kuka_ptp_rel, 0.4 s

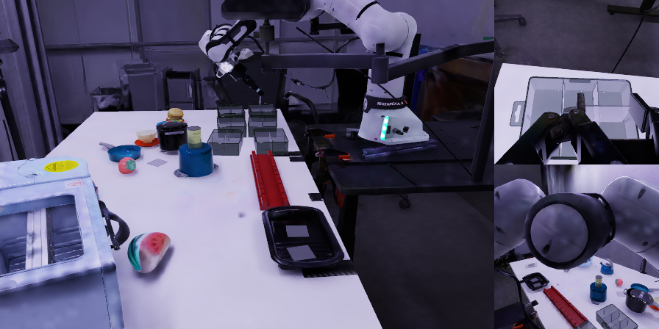R joints -41 61 -4 -61 -26 88 -42, 357 -523 123, -72 -1 -69, -8 99 7, 49. Camera 500 1313 534, -4 -92 -38, -100 5 0

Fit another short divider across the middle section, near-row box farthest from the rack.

PTP_REL {A1 -0.08, A2 1.87, A3 -0.09, A4 1.41, A5 -0.02, A6 0.41, A7 -0.08}
GRIP(35.0)
